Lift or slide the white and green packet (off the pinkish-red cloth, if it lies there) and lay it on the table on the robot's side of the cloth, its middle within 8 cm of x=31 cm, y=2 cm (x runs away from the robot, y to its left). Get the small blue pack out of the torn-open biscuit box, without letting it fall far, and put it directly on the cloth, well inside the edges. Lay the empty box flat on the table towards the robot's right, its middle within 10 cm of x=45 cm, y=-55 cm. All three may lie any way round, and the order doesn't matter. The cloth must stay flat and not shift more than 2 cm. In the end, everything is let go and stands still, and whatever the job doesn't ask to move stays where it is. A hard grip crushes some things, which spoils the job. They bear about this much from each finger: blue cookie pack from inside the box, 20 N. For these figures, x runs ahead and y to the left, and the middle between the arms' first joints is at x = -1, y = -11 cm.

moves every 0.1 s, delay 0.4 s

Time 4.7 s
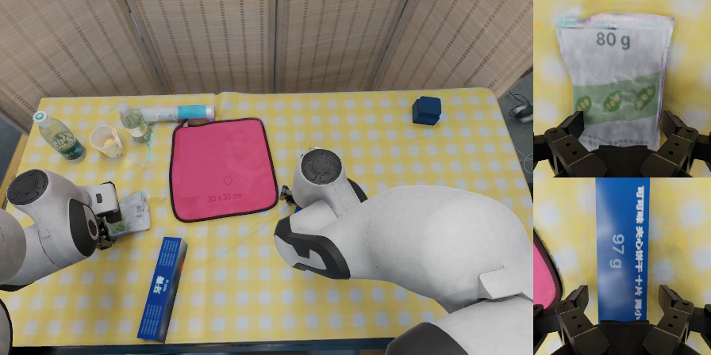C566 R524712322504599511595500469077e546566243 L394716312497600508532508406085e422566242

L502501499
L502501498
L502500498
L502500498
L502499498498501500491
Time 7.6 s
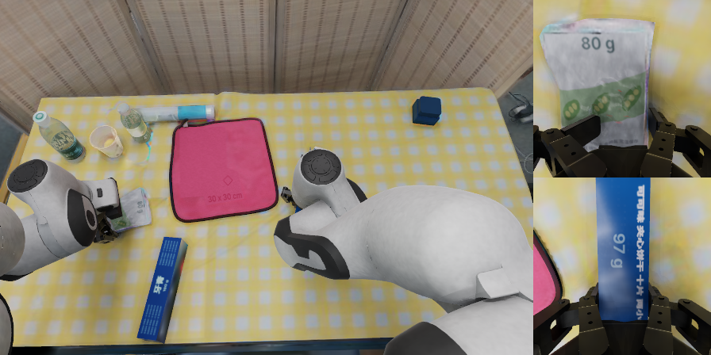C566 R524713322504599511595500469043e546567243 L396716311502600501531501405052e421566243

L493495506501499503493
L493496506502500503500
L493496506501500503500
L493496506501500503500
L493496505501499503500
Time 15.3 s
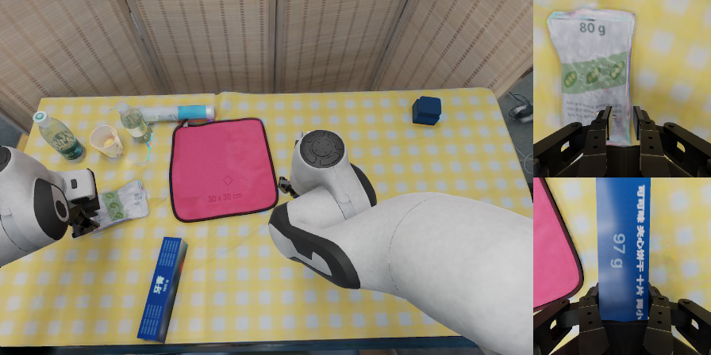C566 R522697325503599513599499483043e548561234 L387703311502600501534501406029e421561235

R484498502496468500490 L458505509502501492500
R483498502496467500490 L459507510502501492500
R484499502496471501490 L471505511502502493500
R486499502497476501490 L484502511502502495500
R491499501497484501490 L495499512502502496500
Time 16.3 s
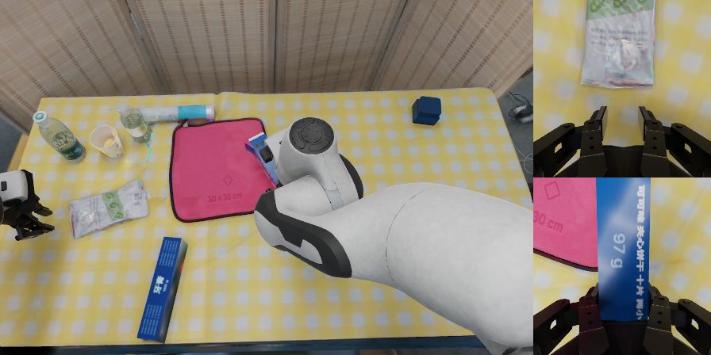C566 R512695327497599510587497550043e549562236 L361703311512599504536500407035e410566237

R498498498498498502490 L499500502
R499498499
hold
hold
hold
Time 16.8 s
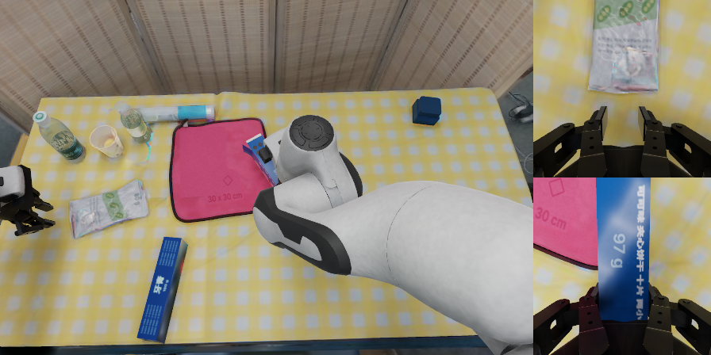C566 R512695326496600509585499553043e550562236 L362701314515599506534500406035e410566238

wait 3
R497499500498496498490
R493499500496491496490
R486498502492483493490
R481499505490477490490
R475499511489475487490
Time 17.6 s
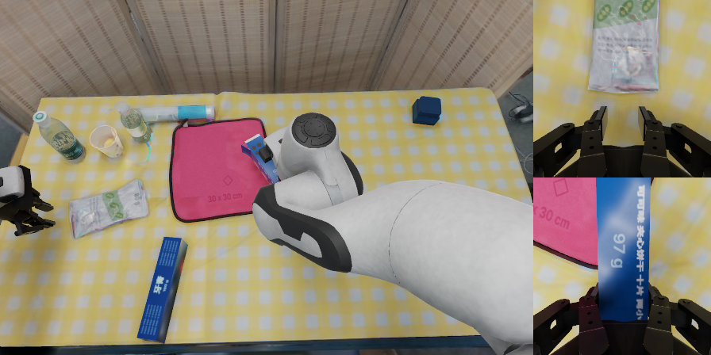C566 R511695326495600507584500554043e550562237 L361702313515599506534500406035e409566238

R472499516488476485490
R471498522488483484490
R471497527488490484490
R477495527490495484490
R483493526491498484490
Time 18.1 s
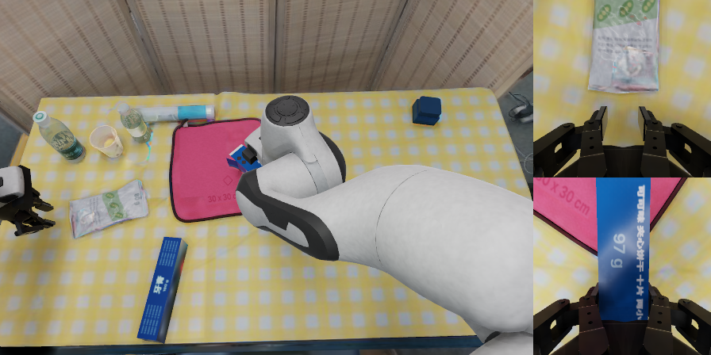C566 R506693325504600495570501571043e548564240 L361702313515599506534500406035e409566238

R489491524492500484490
R491489523493501484490
R492488522494502484490
R491488522495502484490
R494493519498502487490
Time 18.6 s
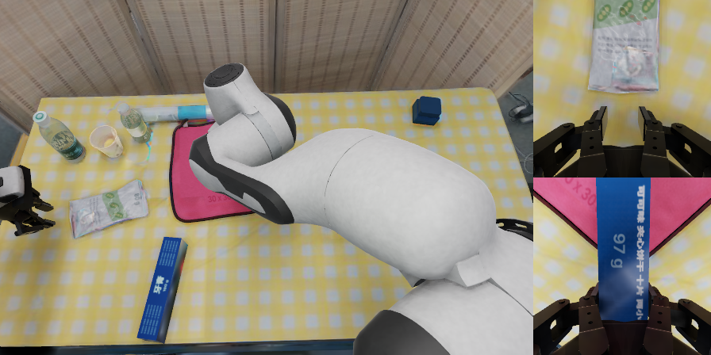C566 R497689329521596480560503580043e540574250 L361702313515599506534500406035e409566238

R496499517500501491490
R505501510503501494490
R513499503505501496490
R520496497506501498490
R523493492507501499490
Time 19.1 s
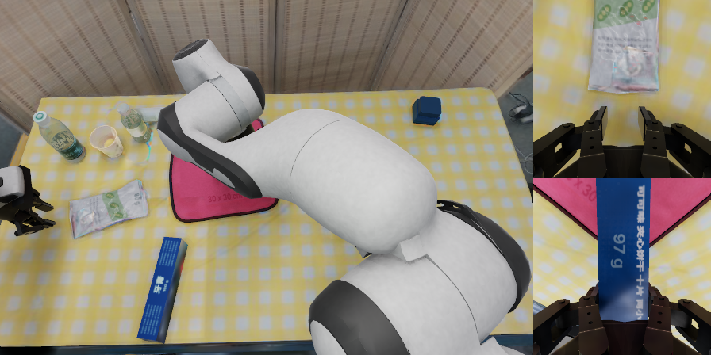C566 R493683332533589470560504580043e534583257 L361702313515599506534500406035e409566238

R527493487507501500490
R528493483507500501490
R529496479507500501490
R528499476506500502490
R528502474506500503490
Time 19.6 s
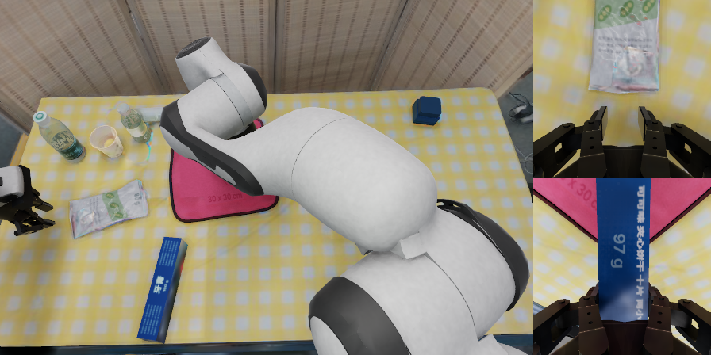C566 R496683333533590470561503579043e534583257 L361702314515599506534500406035e409566238

R529504473506500503490
R531505472506500504490
R532505470507500504490
R535506468508500506490
R538506465510500508490
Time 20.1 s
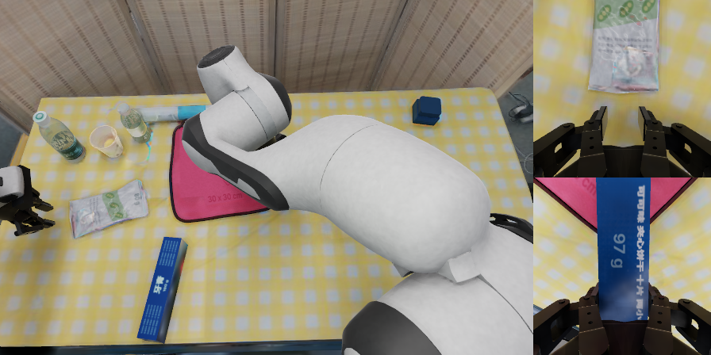C566 R504682328530592474562502579043e540574250 L362702313515599506534500406035e409566238

R539505464511500510490
R540504463511500510490
R530501470509500507490
R520498478507499503490
R509497486505499501490
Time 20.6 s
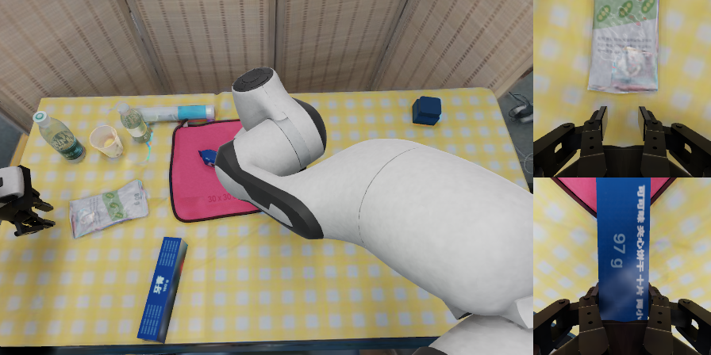C566 R514686321523595480562502579043e546565241 L362702313515599506534500406035e409566238

R503498491504499501490
R501499494503500501490
R501500496
R502500496
R502499497
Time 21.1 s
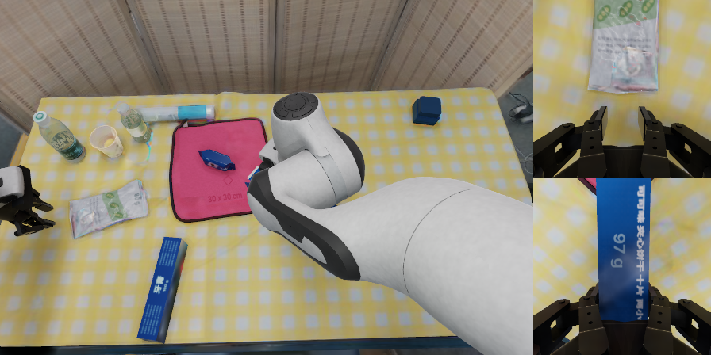C566 R522686314516598486562501579043e550559230 L362702313515599506534500406035e409566238

R502499499
hold
hold
hold
hold
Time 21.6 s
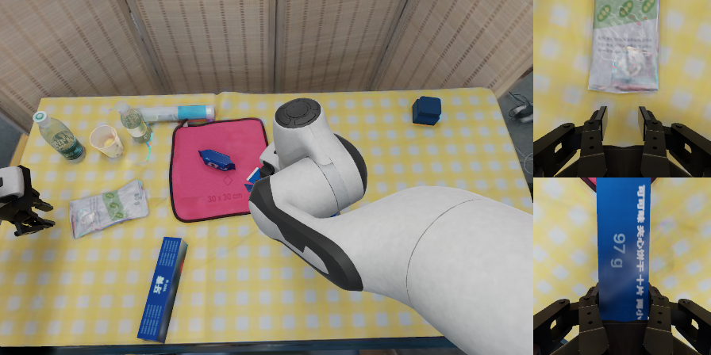C566 R522686312516598488561500579043e550558228 L362702313515599506534500406035e409566238

hold
hold
R498501501
hold
hold
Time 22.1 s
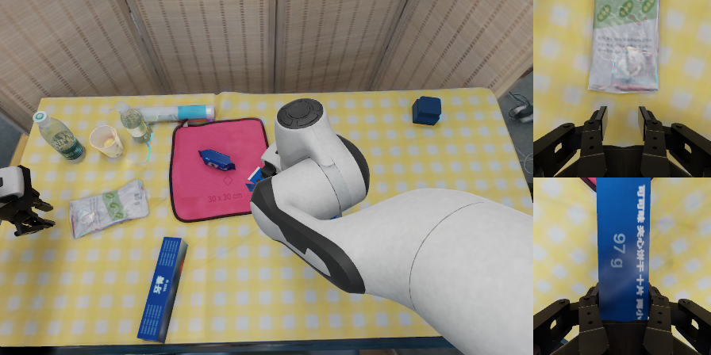C566 R523686312516598489562499579043e550557228 L362702313515599506534500406035e409566238

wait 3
R514503500501501501490
R527505499502501502490
R550508497503501504490
R569509493504501506490
R582508490505501507490
R587506487506501507490
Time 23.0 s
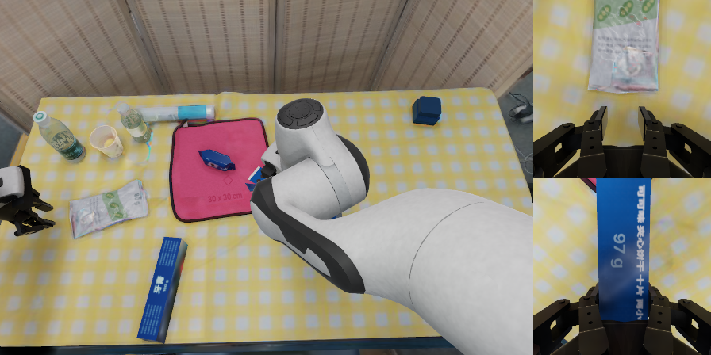C566 R524686313515598489562499578043e551557227 L362702313515599506534500406035e409566238

R586505486507501507490
R582504485507500507490
R580505485507500506490
R579505486507500506490
R578506487507500506490
